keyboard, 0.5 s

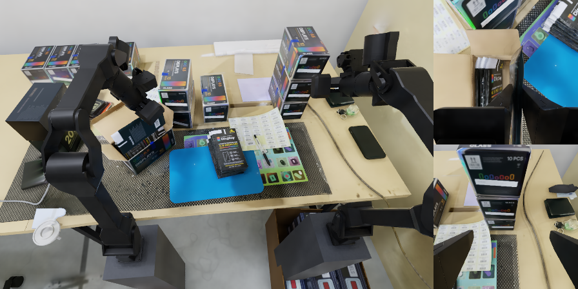R 341 450 535, -7 66 75, 100 2 8, 86. L -214 527 498, 24 95 22, 74 -3 -67, 6. Camera 719, 0 81 58, 100 0 0

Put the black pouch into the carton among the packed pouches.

L> f25 x6
